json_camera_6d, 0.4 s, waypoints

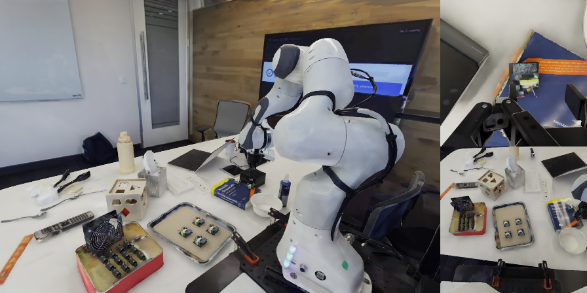R 171 183 1168, -5 94 34, -17 32 -93, 57. Camera 664, 6 -94 -35
{"arm": {"position": [0.171, 0.183, 1.168], "rotation": [0.983, 0.107, -0.147, -0.174, 0.323, -0.930], "gripper": 0.057}}

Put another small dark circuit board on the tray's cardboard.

{"arm": {"position": [0.172, 0.187, 1.183], "rotation": [0.986, 0.108, -0.127, -0.156, 0.325, -0.933], "gripper": 0.057}}
